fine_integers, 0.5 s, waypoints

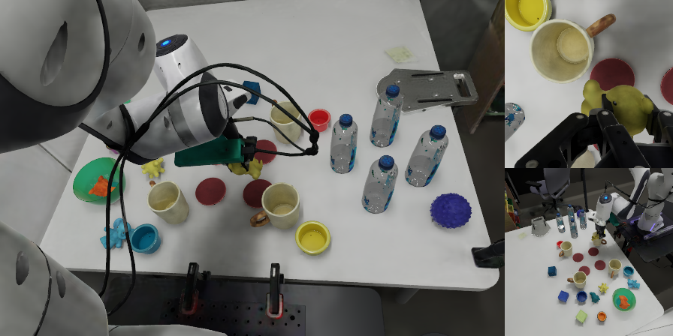R 440 -17 203, -2 -13 -99, 4 99 -13, 33. Camera 16 -196 856, 53 18 -83, 8 -98 -17
43986,-1740,20267,-617,-31139,2077,3277

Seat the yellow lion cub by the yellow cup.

41211,-17878,15770,-10118,-29494,2572,22
